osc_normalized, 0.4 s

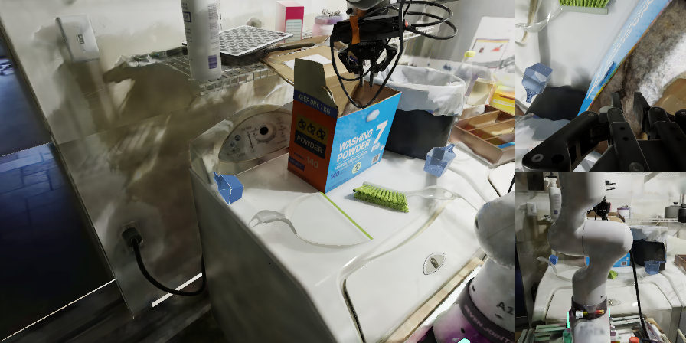R 463 -136 303, -2 -27 -96, 84 52 -16, 16. Camera 9 529 559, 66 -47 -58, -58 -81 0

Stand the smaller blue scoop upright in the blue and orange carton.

[-0.142, 0.261, 0.030, -0.042, -0.039, -0.043, 0.63]
